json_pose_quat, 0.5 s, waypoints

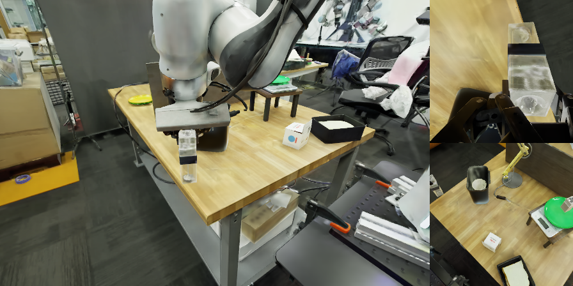R 472 340 177, 35 -15 -92, 44 90 2, 46. Camera 24 571 445, 71 -51 -49, -59 -81 -2
{"arm": {"position": [0.472, 0.340, 0.177], "rotation": [0.192, 0.226, 0.955, -0.034], "gripper": 0.046}}

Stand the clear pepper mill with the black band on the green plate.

{"arm": {"position": [0.464, 0.333, 0.230], "rotation": [0.187, 0.220, 0.956, -0.041], "gripper": 0.006}}
